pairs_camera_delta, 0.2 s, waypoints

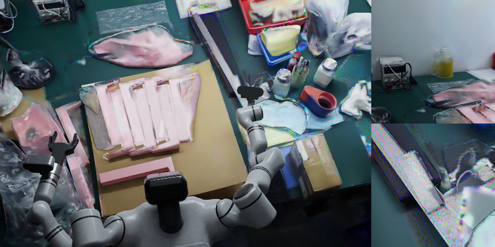R 268 -39 2001, 11 -2 99, 98 16 -10, 51. L -435 47 1720, 9 -73 68, 100 9 -4, 66. Camera 1809, 0 -44 -90

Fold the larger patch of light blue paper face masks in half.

R: position x=+0 y=-1 z=+5 rotation rx=+0.1 ry=+0.0 rz=+0.0 grip=-1
